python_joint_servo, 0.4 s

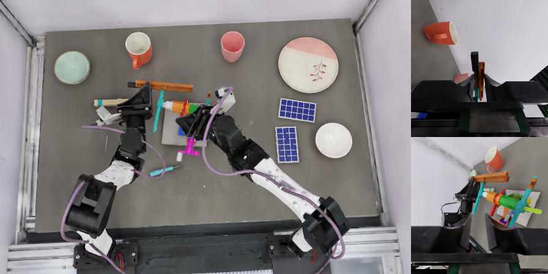R joints 40 90 69 1 1 51, 361 32 245, 71 60 -36, 19 -65 -73, 33. L joints -22 105 43 65 -23 -88, 480 147 198, 100 2 4, -4 -1 100, 25. Camera -14 -11 1441, 26 -1 -97, -5 -100 0
right.servo_j([0.705, 1.569, 1.200, 0.015, 0.010, 0.884])
right.gripper.move(0.033)
left.servo_j([-0.392, 1.827, 0.757, 1.129, -0.410, -1.541])
left.gripper.move(0.025)

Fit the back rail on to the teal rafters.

left.servo_j([-0.416, 1.832, 0.767, 1.114, -0.394, -1.537])
left.gripper.move(0.000)
